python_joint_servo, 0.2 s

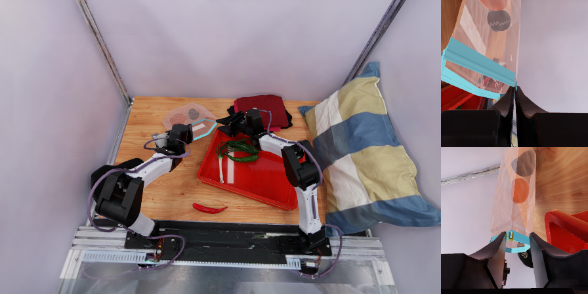R joints 26 127 85 21 -22 86, 500 48 130, 61 71 -34, -28 -20 -94, 33. L joints -20 87 49 10 -24 -113, 445 186 177, 89 11 -44, 40 23 89, 2. Camera -166 32 995, 53 1 -85, 3 -100 1
right.servo_j([0.453, 2.215, 1.483, 0.358, -0.380, 1.509])
right.gripper.move(0.033)
left.servo_j([-0.347, 1.522, 0.856, 0.174, -0.418, -1.968])
left.gripper.move(0.002)

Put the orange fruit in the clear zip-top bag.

right.servo_j([0.455, 2.216, 1.520, 0.358, -0.370, 1.511])
right.gripper.move(0.000)
left.servo_j([-0.347, 1.522, 0.856, 0.173, -0.417, -1.968])
left.gripper.move(0.000)
